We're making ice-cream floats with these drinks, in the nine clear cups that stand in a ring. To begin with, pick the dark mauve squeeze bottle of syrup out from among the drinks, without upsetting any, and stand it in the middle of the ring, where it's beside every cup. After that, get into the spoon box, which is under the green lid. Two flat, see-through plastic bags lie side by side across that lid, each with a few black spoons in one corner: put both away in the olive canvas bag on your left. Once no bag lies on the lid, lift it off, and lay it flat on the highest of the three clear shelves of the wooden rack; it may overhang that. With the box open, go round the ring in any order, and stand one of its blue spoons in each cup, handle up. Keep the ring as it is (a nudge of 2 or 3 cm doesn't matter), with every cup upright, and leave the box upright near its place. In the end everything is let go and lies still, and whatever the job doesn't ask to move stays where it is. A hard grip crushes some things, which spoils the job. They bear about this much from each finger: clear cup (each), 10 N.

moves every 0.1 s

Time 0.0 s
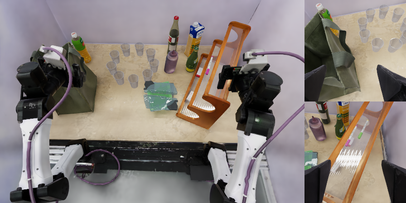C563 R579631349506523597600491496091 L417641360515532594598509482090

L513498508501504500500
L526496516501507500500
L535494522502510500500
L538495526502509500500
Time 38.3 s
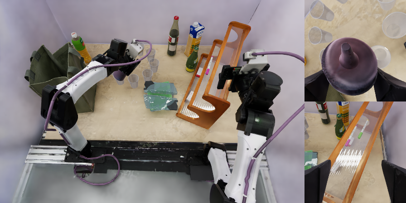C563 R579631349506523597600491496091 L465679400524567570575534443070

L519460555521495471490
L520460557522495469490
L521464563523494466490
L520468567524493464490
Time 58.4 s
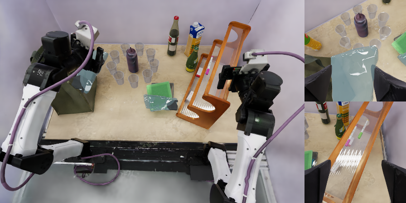C563 R579631349506523597600491496091 L442631370532544584589517458070

L459468494516482493500
L463471495516484494500
L461470494516483494500
L460469494517483495500
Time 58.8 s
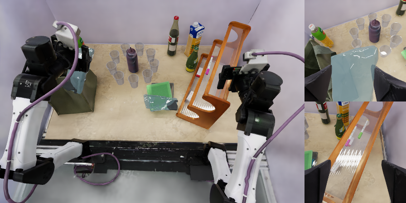C563 R579631349506523597600491496091 L430625367520533592595515474070

L464472495516484495500
L463471493516483495500
L461470492517483495500
L465472494516484496500
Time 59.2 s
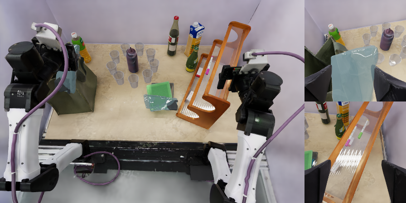C563 R579631349506523597600491496091 L418619364506523597599513491070

L462472494517483496500
L463471494518483496500
L465474496516485497500
L462472496517484497500
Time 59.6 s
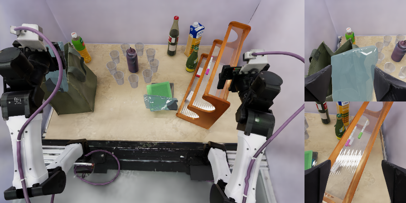C563 R579631349506523597600491496091 L407615362490513599599510508070

L461471496518483497500
L465474498516485497500
L464476504516486498500
L462476511516487498500
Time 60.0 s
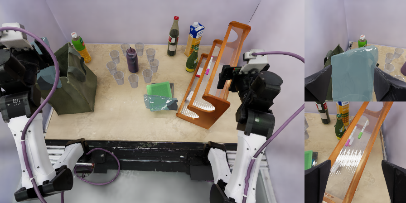C563 R579631349506523597600491496091 L396611361476504597597505524070

L467480513514489499500
L471483524511492499500
L477485533509496500500
L476487539508496500500
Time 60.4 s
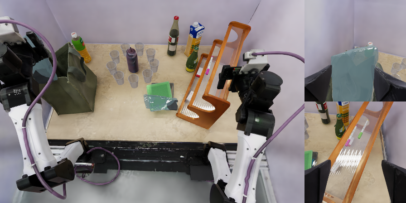C563 R579631349506523597600491496091 L388612369469503595595501531070

L477484540509496502500
L479477538511497503500
L481470538513497504500
L487466525513498504500
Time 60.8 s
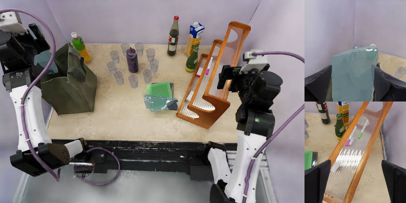C563 R579631349506523597600491496091 L382616383469505595595500532070

L488474523513498504500
L488484522512498504500
L488489524512498504500
L487505525508498503500
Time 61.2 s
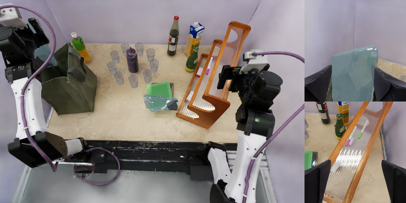C563 R579631349506523597600491496091 L379616390468500595595500532070

L488521523504498501500
L489529520501498500500
L492518514503498500500
L493517512501498500500
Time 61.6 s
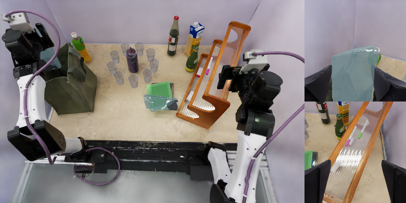C563 R579631349506523597600491496091 L377628396469506595595500532070

L493520512498498499500
L493527513495498498500
L494523511496498498500
L497529502495498498500
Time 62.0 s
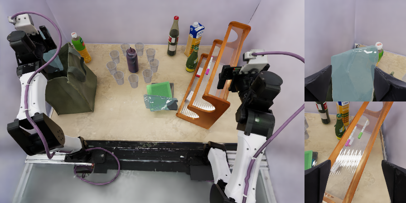C563 R579631349506523597600491496091 L376636400469513594595500532070

L501532492494498498500
L503531489495498498500
L507527479496498499500
L510519470499498500500
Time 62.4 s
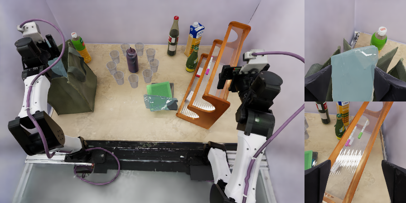C563 R579631349506523597600491496091 L377649397469523592595499532070

L513516463500498501500
L511519468498498500500
L507525476496498499500
L504531483493498498500
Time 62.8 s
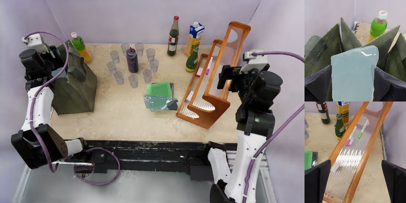C563 R579631349506523597600491496091 L380656388470527591595499532070

L502537488491498497500
L501531492492498497500
L499523495494498498500
L498520498494498499500
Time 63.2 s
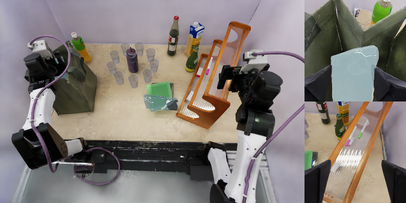C563 R579631349506523597600491496091 L381664386471536589595499532070

L498521498494498499500
L498521498494498499500
L498517498495498499500
L498516498496498500500
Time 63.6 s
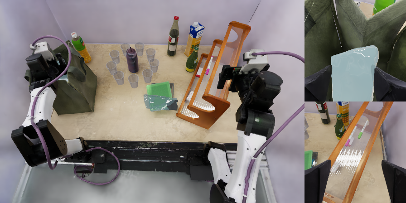C563 R579631349506523597600491496091 L381668386471541587595498532070

L498516498496498500500
L498516498496498500500
L499514498497498500500
L499511497497498500500
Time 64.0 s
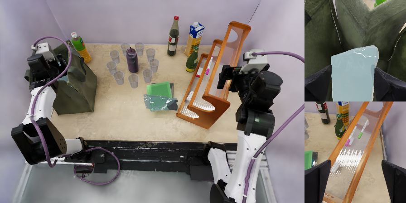C563 R579631349506523597600491496091 L381671386472543586595498532070

L499509497
L499507497
L498506498
L498506498
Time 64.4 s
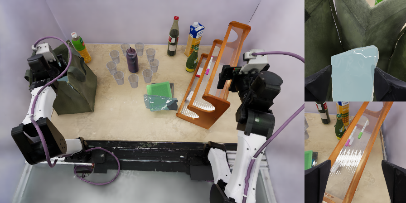C563 R579631349506523597600491496091 L381671385472544585595498532070

L498505498
L499505499
L499502500
hold
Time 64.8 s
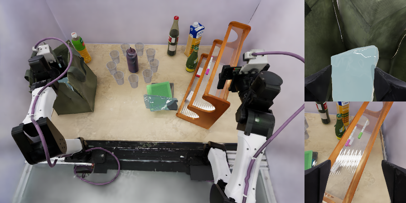C563 R579631349506523597600491496091 L380673385470545584594499534070

hold
L500498501
L500497501
L500498501
L500497501
L500497501
L500498501
L500498501
L500498501501500501509
L500498501
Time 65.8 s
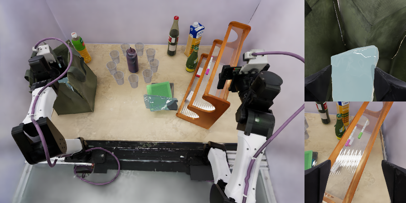C563 R579631349506523597600491496091 L380673385469545584594500534070

L500498501
hold
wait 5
L503490493498501499500
L506480486496501498500
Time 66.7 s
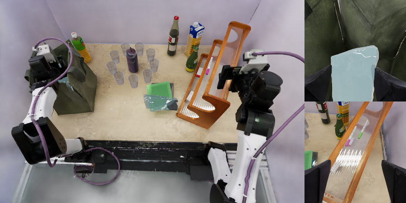C563 R579631349506523597600491496091 L380673384469545584594500535070

L509472479494501497500
L511462474494501497500
L513460469494500497500
L514466465493500497500
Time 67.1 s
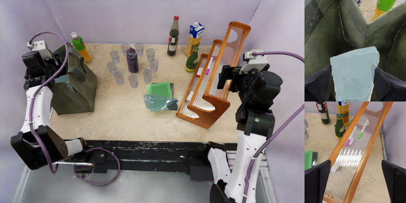C563 R579631349506523597600491496091 L382663379469548582594500535071

L515475462491500496500
L516480460490501495500
L515485465491501496500
L512489470493501496500
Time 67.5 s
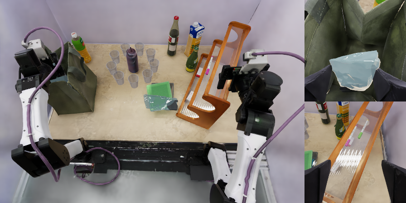C563 R579631349506523597600491496091 L385657371470553580594500535070

L510493476494501497500
L508493480495500498500
L508490483497501498500
L507487484
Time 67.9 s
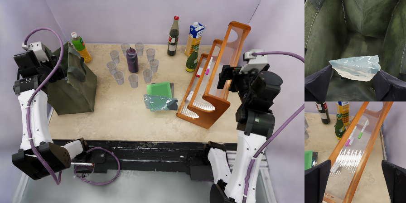C563 R579631349506523597600491496091 L387658367471557577594500535070

L506485484499500499500
L506486487
L504487490
L503489492
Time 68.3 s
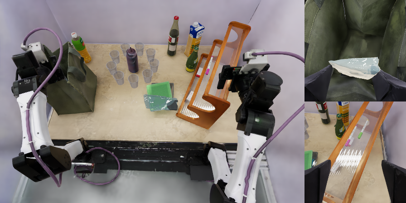C563 R579631349506523597600491496091 L387657365472558576594500535069

L503490493
L503490494
L502489494
L502490495
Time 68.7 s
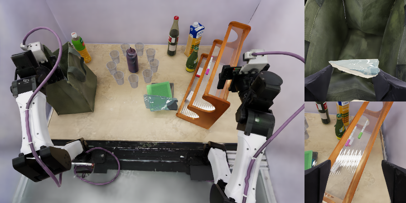C563 R579631349506523597600491496091 L388655364472558576594500535069

L501493496
L502498498
hold
L500502501
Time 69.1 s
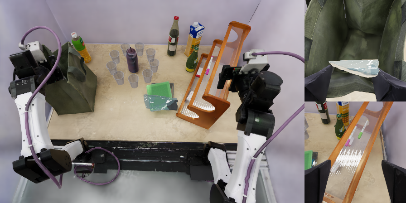C563 R579631349506523597600491496091 L388654363472558576594500535069

L500501502
L500501502
L500501502
L500501502
L500501502
L500501502
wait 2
L494508514
L489514526502500501500
L489514527
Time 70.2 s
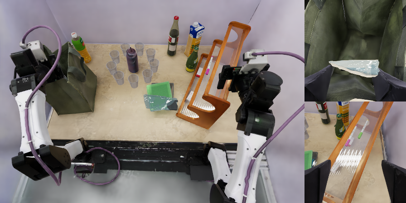C563 R579631349506523597600491496091 L387655367472558576594500535069

L488520530503500501500
L488525530503500501500
L490522525503500501500
L491527524
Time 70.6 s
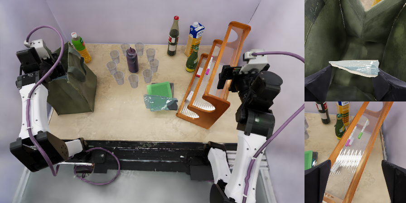C563 R579631349506523597600491496091 L384662374472557577594500535069

L492526520503500501500
L493525519504500502500
L495520514503500501500
L496518511
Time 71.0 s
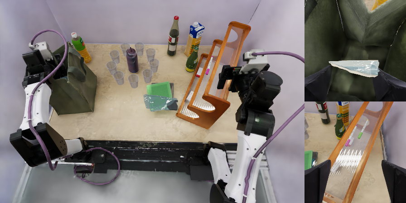C563 R579631349506523597600491496091 L382668379472556578594500535069

L496515509
L497517508
L498519507501500501500
L499519505
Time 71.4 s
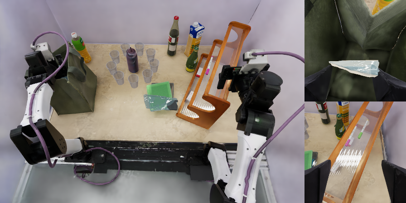C563 R579631349506523597600491496091 L381671381471554579594500534069

L498517504
L498515504
L497515504
L498515503
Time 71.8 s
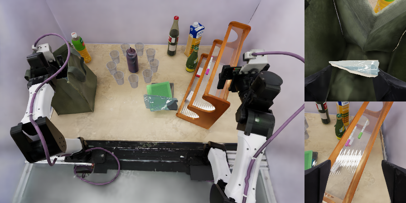C563 R579631349506523597600491496091 L381673383471553579594500534069

L499513501
L500511500
L500510499
L500510498
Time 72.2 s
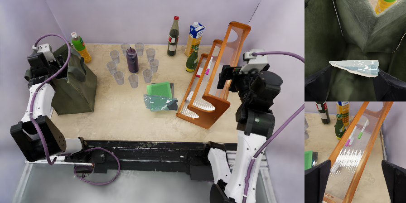C563 R579631349506523597600491496091 L381674383471553580594500534069

L500511498
L500509497
L499505498
L499502499
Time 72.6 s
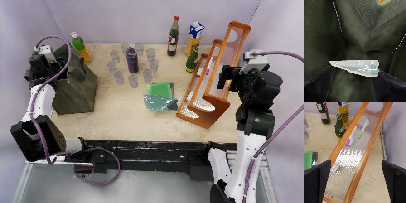C563 R579631349506523597600491496091 L381676383471553579594500534069

hold
hold
hold
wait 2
L500501499500500500522
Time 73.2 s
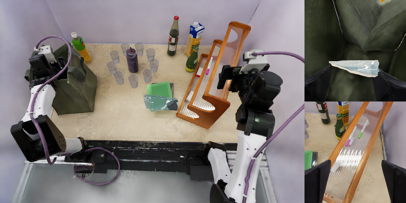C563 R579631349506523597600491496091 L381676383471553579594500534071

L500501500500500500522
L500501500500500500517
hold
hold
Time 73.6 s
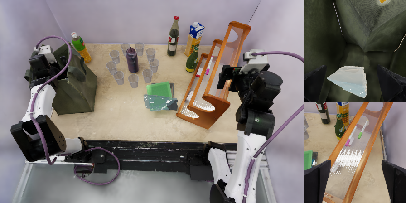C563 R579631349506523597600491496091 L381676383471553580594500534090

hold
hold
L504480492
L506459485
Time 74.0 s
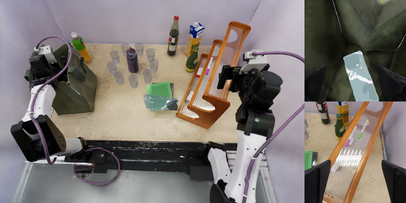C563 R579631349506523597600491496091 L381676382471554579594500534090

L510439476
L511419472
L510435476
L512445472
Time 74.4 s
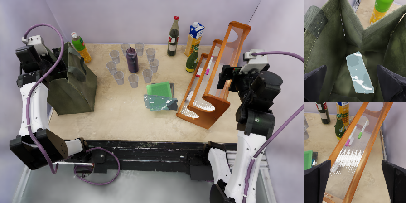C563 R579631349506523597600491496091 L383656378470550582594500534090

L515455469496501498500
L525454470495505499500
L534447472497509501500
L545461477497513503500
